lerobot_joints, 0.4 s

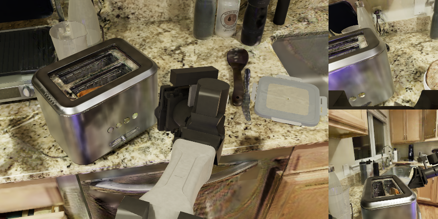R joints -26 90 64 3 -41 -3, 441 -94 128, 92 28 -28, 23 -95 -21, 39. Camera -116 -11 711, 69 -10 -71, -15 -99 0
{"j1.pos": -26.3, "j2.pos": 89.8, "j3.pos": 64.4, "j4.pos": 3.1, "j5.pos": -41.3, "j6.pos": -2.5, "grip.pos": 53}

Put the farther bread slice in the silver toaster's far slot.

{"j1.pos": -25.5, "j2.pos": 98.4, "j3.pos": 84.8, "j4.pos": -18.0, "j5.pos": -18.2, "j6.pos": 2.9, "grip.pos": 52}
